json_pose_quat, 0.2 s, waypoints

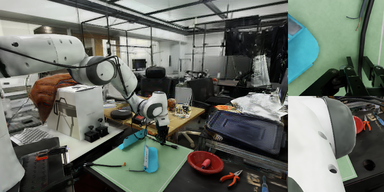R 752 137 26, 13 4 -99, 95 29 14, 24. Camera 146 -540 552, 55 80 -23, 82 -57 -2
{"arm": {"position": [0.752, 0.137, 0.026], "rotation": [0.040, 0.594, 0.802, 0.057], "gripper": 0.024}}

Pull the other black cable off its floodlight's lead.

{"arm": {"position": [0.760, 0.139, 0.017], "rotation": [0.046, 0.596, 0.799, 0.064]}}
